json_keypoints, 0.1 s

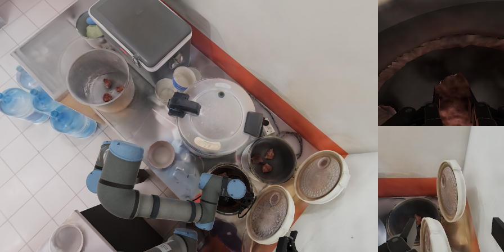R 466 -377 569, 85 -2 -53, -1 -100 2, 87. L 454 -211 98, 2 -17 -99, -99 -13 0, 31. Camera 365 30 1225, 15 15 -98, 71 -70 0
{"right": {"points": [363.8, -374.8, 631.6, 466.4, -323.8, 567.4, 465.3, -430.9, 569.8]}, "left": {"points": [451.8, -190.7, 216.8, 428.9, -214.1, 98.6, 479.6, -207.2, 98.4]}}

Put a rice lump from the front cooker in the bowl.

{"left": {"points": [442.9, -171.3, 268.2, 424.9, -199.1, 150.1, 474.6, -186.4, 150.6]}}
